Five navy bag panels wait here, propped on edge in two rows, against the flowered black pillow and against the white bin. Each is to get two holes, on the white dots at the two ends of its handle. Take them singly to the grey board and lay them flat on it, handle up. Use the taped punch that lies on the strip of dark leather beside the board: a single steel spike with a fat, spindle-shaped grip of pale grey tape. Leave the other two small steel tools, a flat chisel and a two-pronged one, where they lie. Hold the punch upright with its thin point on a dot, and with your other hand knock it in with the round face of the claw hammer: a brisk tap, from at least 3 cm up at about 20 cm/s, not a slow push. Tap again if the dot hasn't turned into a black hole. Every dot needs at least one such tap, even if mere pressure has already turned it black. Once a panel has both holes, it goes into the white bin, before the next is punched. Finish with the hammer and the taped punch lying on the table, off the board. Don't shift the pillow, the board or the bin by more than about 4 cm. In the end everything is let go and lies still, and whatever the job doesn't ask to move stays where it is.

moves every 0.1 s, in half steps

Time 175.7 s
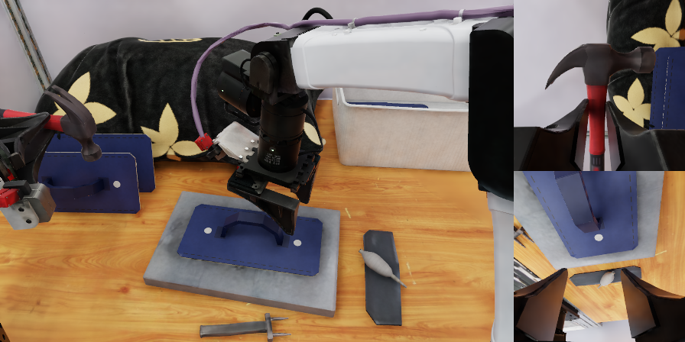C541 R514614353494600501543502590065 L426579367570501572501600498022

R605514462486542480500
R605514462488542480500
R605518462486542480500
R602526459487538482500
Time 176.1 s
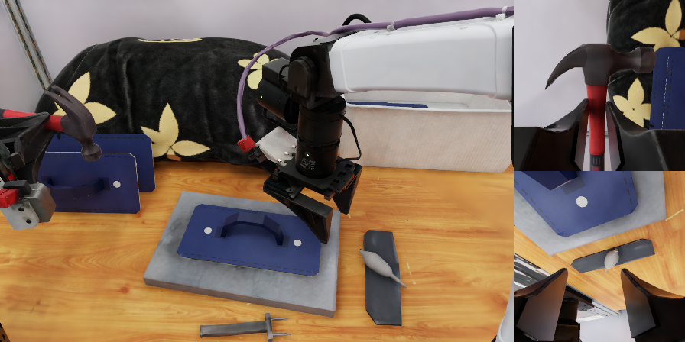C541 R528616349500600498560502580065 L426579367570501572501600498022

R591528463489532484500
R571526468492522487500
R554526476494516491500
R543526482495510493500
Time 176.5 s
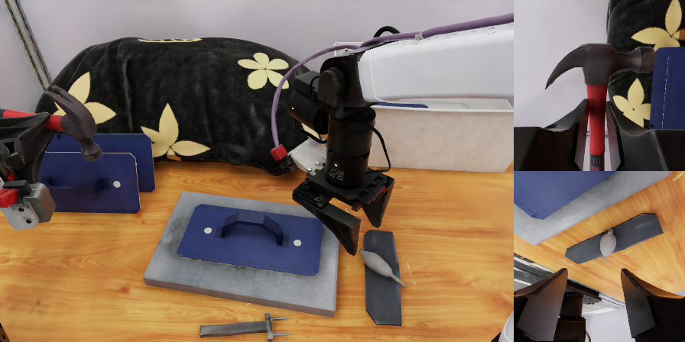C541 R538619346504600494568501573065 L426579367570501572501600498022

R539528482495510493500
R536524483495508495500
R532522484495506495500
R530518484495504495500
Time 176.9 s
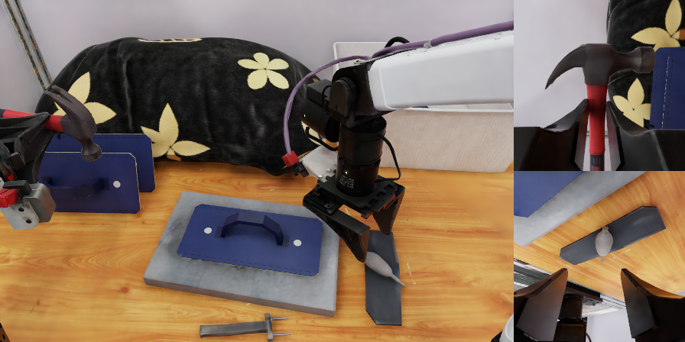C541 R541621345505600494571501571065 L426579367570501572501600498022

R528516487495504495500
R528518485495504495500
R529518482495504495500
R527516483495502495500
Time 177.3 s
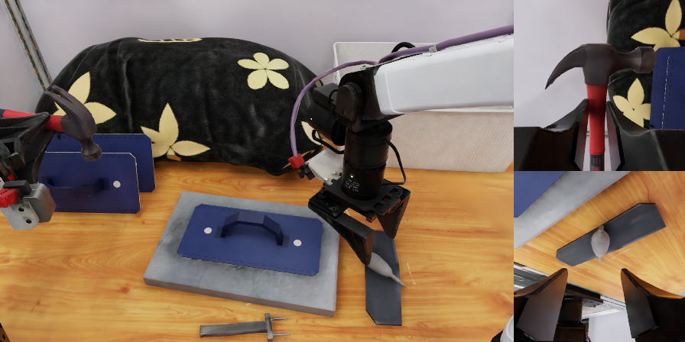C541 R543623344505600494573501569065 L426579367570501572501600498022

R522512486495500495500
R518508487495500495500
R516508487493500495500
R515508485493500495500
